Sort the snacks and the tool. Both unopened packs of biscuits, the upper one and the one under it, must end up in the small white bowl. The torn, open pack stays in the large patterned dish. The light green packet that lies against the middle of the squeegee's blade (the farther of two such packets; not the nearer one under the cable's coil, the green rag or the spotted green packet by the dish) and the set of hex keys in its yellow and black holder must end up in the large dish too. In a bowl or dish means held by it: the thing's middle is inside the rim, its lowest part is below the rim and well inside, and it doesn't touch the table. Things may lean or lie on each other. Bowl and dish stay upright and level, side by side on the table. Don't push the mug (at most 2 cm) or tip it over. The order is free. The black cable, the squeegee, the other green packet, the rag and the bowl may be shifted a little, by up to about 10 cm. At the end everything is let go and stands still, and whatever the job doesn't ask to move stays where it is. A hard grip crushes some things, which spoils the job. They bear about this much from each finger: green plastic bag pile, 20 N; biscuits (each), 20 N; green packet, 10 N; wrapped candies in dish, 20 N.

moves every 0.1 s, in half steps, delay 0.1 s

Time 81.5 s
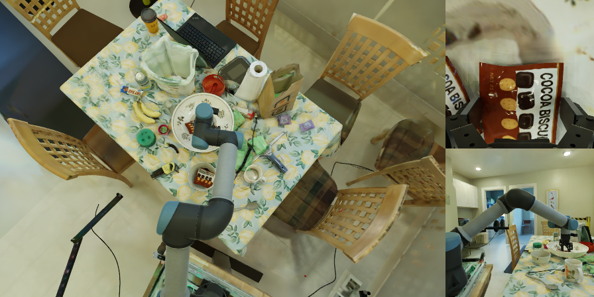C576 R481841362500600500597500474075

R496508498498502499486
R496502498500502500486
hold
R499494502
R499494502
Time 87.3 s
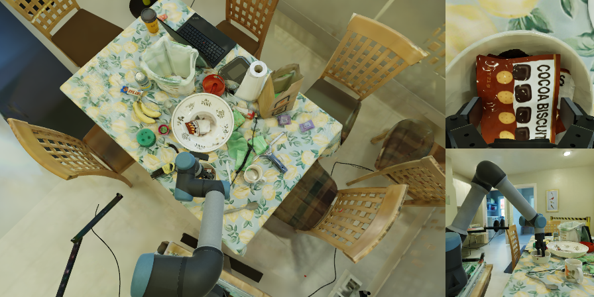C576 R477834300519598491594479474075

R474416510506516502500
R449416517507526505500
R404442526511546509500
R365466535514566513500
R331490542518584514500
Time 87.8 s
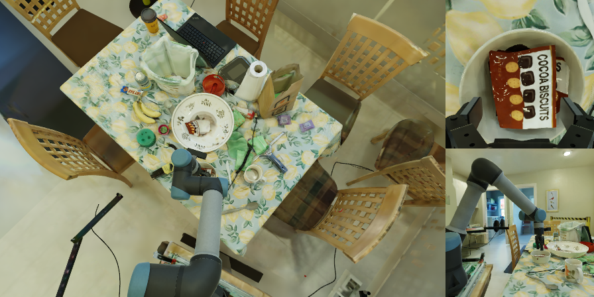C576 R469824302515598491590482461075

R308506545521598518500
R309516543519594517500
R316520542519588517500
R342518538513570515500
R364516532512556512500
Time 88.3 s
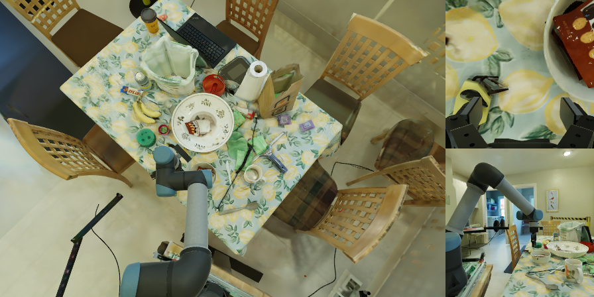C576 R442825308504600496563494423075

R397512525508538508500
R424508519506526507500
R451504513503516503500
R470502509503508503500
R483500508
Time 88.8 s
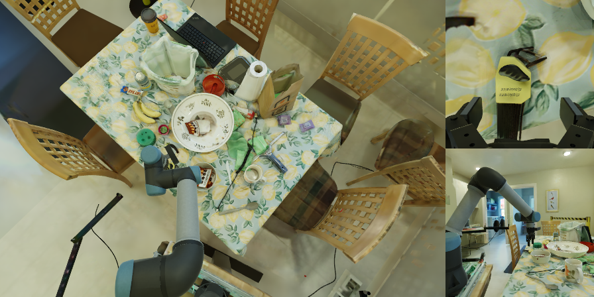C576 R430827311500600499549498413075

R491498507
R495498507
R496496505
R497498503
R498498504
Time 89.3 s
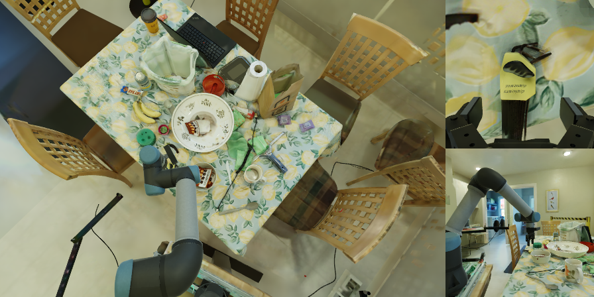C576 R429827311500600499549499413075

hold
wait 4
R501510498
R501520498
R500550500
R498576499
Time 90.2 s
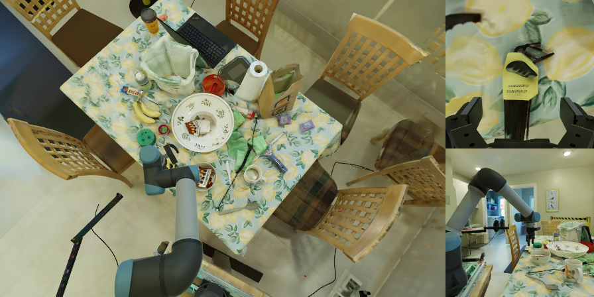C576 R429828312499600500549500413075

R498592499498498499500
R499600497
R500586496
R500570496
R501546494500498500460
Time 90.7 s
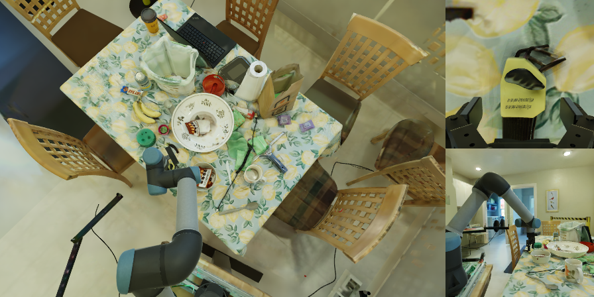C576 R428841312500600499549500413075

R501528494500498500460
R501516494500500500460
R501510494
R500506496498500499469
R500506496498500499484
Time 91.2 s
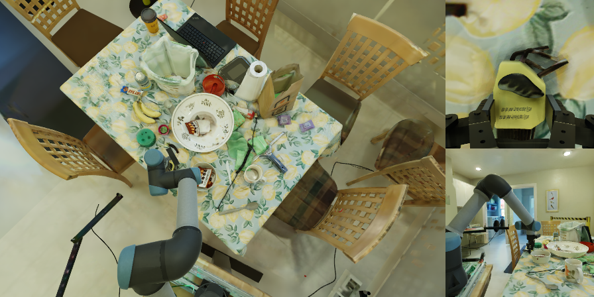C576 R428844312499600500550500413044

R500506496498500499486
R500506496498500499486
R500492496498500499486
R500480496
R503446499
R503410503
R509390515
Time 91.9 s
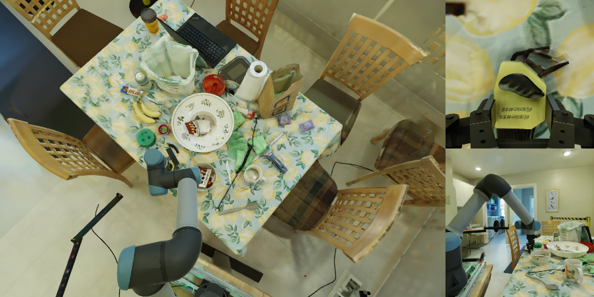C576 R428841312500600499550499413044

R514380523
R517396525
R517414525
R515440520
R511462514
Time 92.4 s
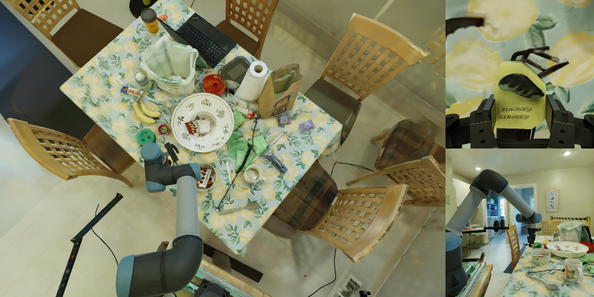C576 R430827314500600498550499413044

R509476510
R506484507
R504486506
R505488504
R505488504
R505490504
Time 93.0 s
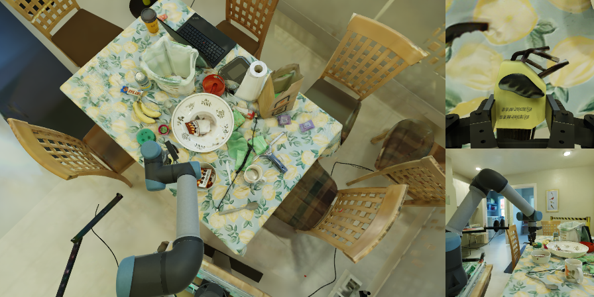C576 R430825315500600498550499413044

R503492503
R503494503
hold
hold
hold
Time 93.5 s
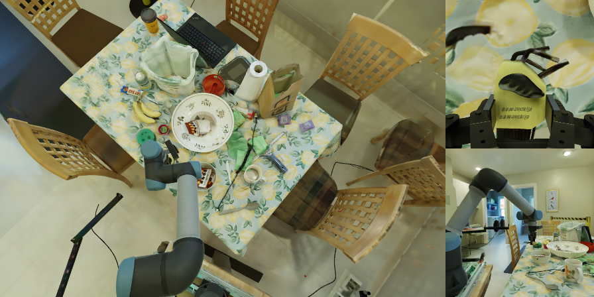C576 R431824316500600499550499413044

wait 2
R506498507
R511492516
R528484545502504501490
R546476570502508501490
R572478610504516502490
R593480643506522502490
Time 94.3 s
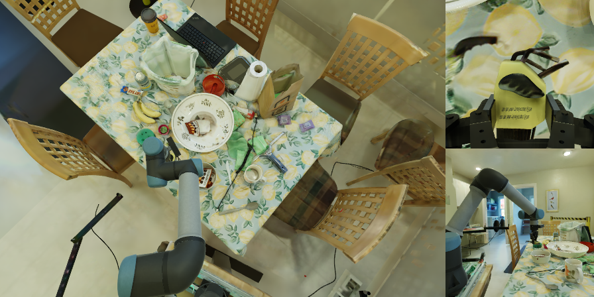C576 R435821322500600500548500412044

R611490671507528503490
R623498689509534504490
R630504698509536504490
R634508703511538505490
R636510703511538505490
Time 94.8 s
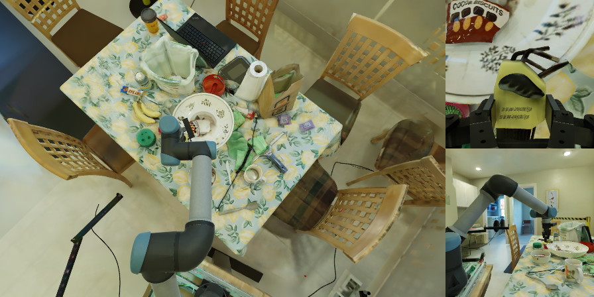C576 R452819349499600505534506406044

R636510703509538504490
R626526690507532503490
R619540676507528503490
R594578639504520502490
R573610604502512501490
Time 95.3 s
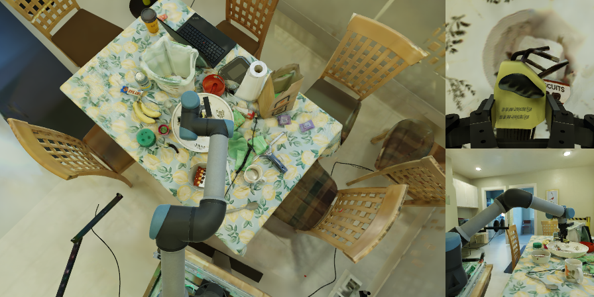C576 R471821379499599511517511402044

R546624566501506503490
R526626535
R513608516
R506588507
R501562503
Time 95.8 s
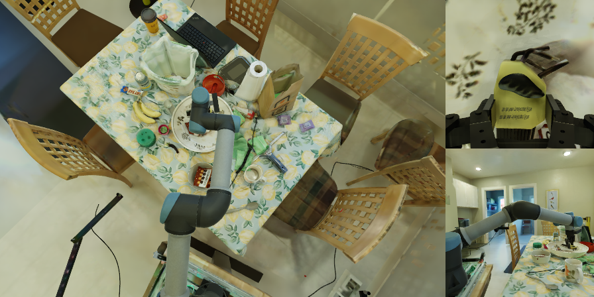C576 R477836387498599512515512402044

R500542500
R499530497498500499540
R500522496498500499540
R500518496498500499540
R497516497498500499540
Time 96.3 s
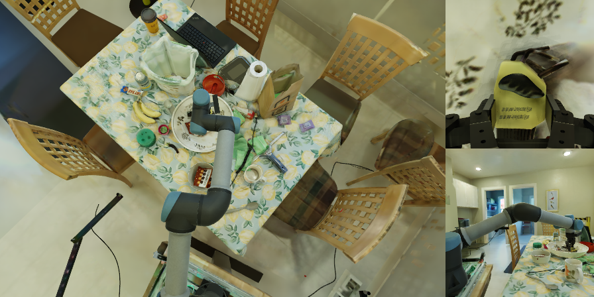C576 R477839387498599512515512402053

R497516497497500501532
R497512497497500501516
R497508497
hold
hold
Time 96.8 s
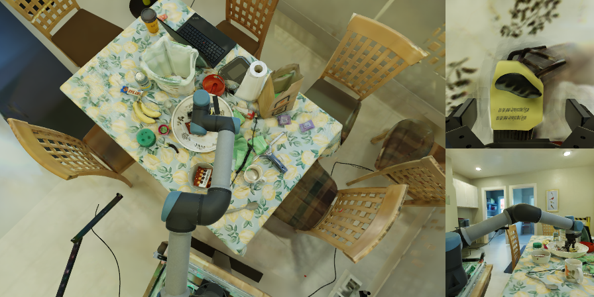C576 R477842386498599511515511402085

R499496502
R499494502
R499496502
R499496502
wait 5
R500488500
R500476500
R500442500503494499500
R499408502503488497500
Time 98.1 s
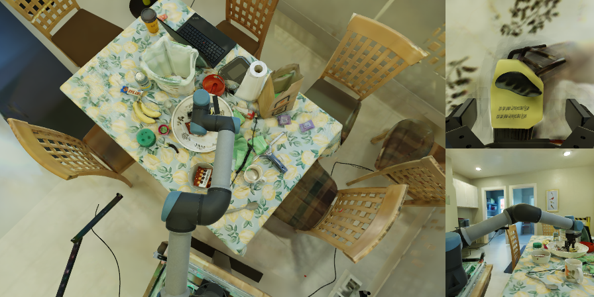C576 R477840386498599511515511402085

R513378495506472496500
R524360489507458494500
R561380465510440491500
R595410443511426490500
R637448416515404487500
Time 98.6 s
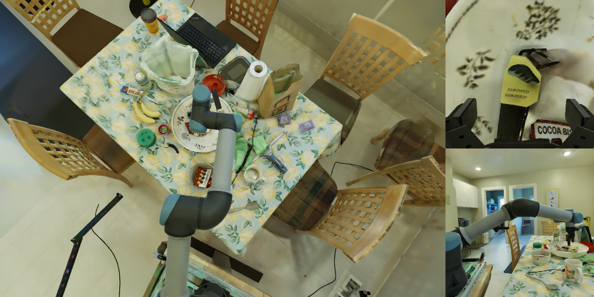C576 R480824384498599513534513407085

R668478394518386484500
R688498379520368480500
R701510369522354479500
R705516365523348477500
R711520361526342476500
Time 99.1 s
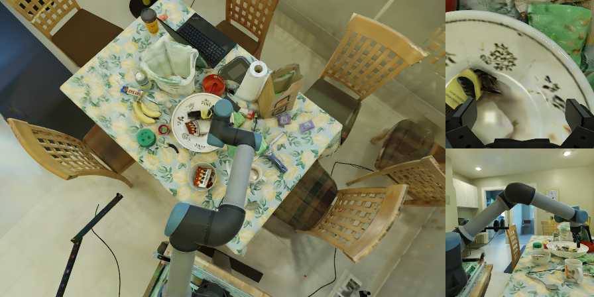C576 R505822369495598520583515446085

R716522359526342476500
R723522353526340476500
R717522357523354477500
R711520361521366481500
R690518374518388484500
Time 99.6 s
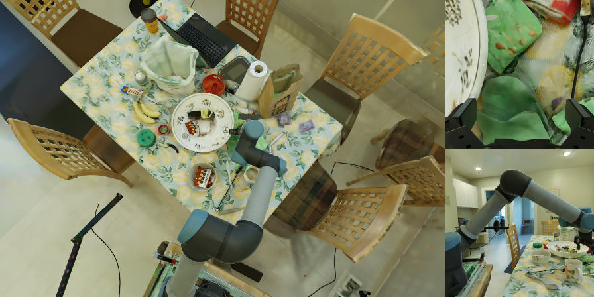C576 R532826352489596525599509512085

R666514389515408487500
R627510414511436490500
R591506437508458492500
R556502461506476496500
R533500475503486499500
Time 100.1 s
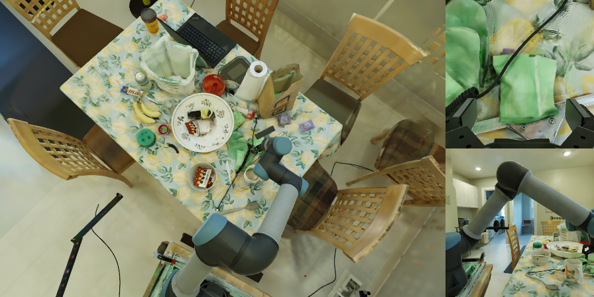C576 R552828339484595526587501549085

R517498486503494499500
R510498491
R505496493
R504496495
R504496495
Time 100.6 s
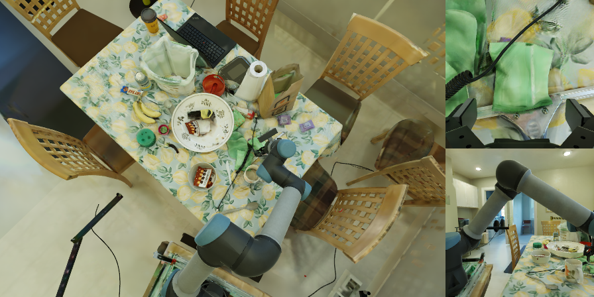C576 R554828337484595526586501551085

R503496497
hold
hold
hold
hold
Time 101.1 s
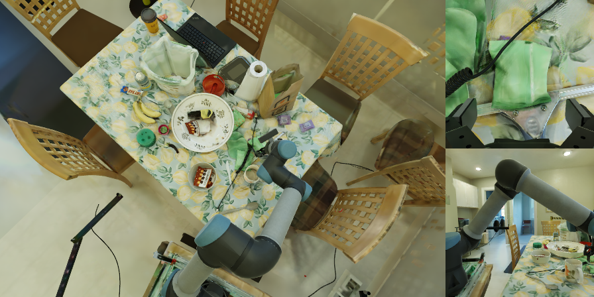C576 R555828337484595527586500551085

hold
R496510505
R495520507
R489544515499498502500
R481568522
R479580528
R478586530
R479578528
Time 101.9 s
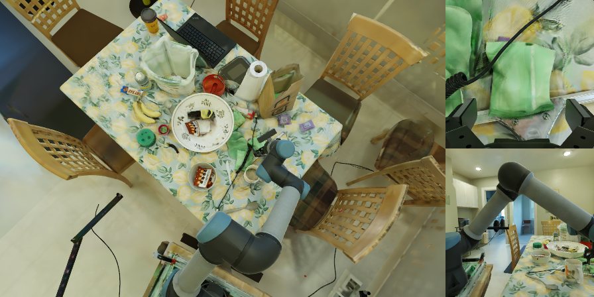C576 R553835339484595526586501552085

R481572524
R484560521
R486550518
R490536513
R492526509
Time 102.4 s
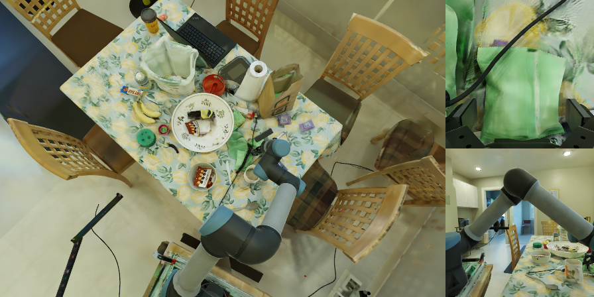C576 R551843342483595526586501552085

R493518506498498499493
R494512504498498499493
R495508502498500499493
R497506501
R498504499
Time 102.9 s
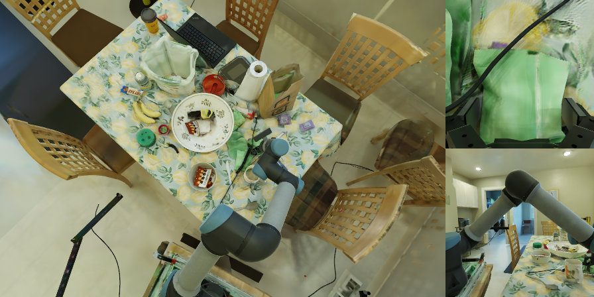C576 R551845343484595526585501552078

hold
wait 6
R505490498
R512482497
R535474495482500490500
R560466493468498479500
